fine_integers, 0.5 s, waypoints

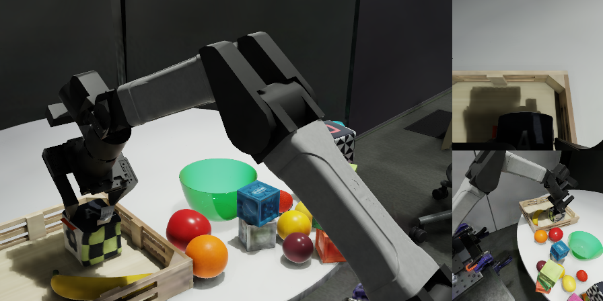R 585 -120 94, 62 -22 -76, -35 -94 -2, 74. Camera -28 484 570, 46 -79 -41, -86 -50 0
58497,-12039,9373,28005,-5148,10509,7400

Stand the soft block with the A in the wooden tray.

57958,-13489,13787,27716,-5190,11058,7400
